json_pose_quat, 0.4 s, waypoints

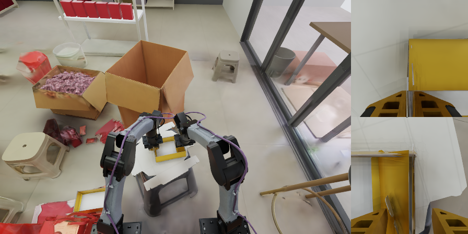R 400 -78 543, 26 6 -96, 18 -98 -1, 39. L 385 84 525, -6 -1 -100, 18 -98 0, 3. Camera -65 -1 1345, 63 -4 -77, -5 -100 2
{"right": {"position": [0.400, -0.078, 0.543], "rotation": [0.016, -0.987, -0.090, -0.133], "gripper": 0.039}, "left": {"position": [0.385, 0.084, 0.525], "rotation": [0.003, 0.995, 0.090, -0.031], "gripper": 0.003}}

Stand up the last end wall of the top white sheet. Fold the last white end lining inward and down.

{"right": {"position": [0.395, -0.083, 0.517], "rotation": [0.011, -0.991, -0.082, -0.107], "gripper": 0.000}, "left": {"position": [0.385, 0.084, 0.524], "gripper": 0.000}}
